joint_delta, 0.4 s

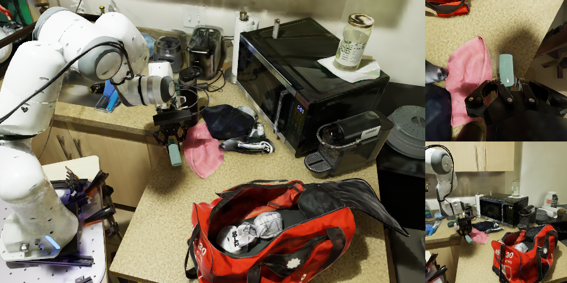R joints 23 36 15 -119 -39 133 -20, 424 263 43, 0 -40 -92, -100 1 0, 40. Camera 319 -641 1059, 19 65 -73, 96 -28 0

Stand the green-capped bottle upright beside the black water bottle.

R356400592362609726384460
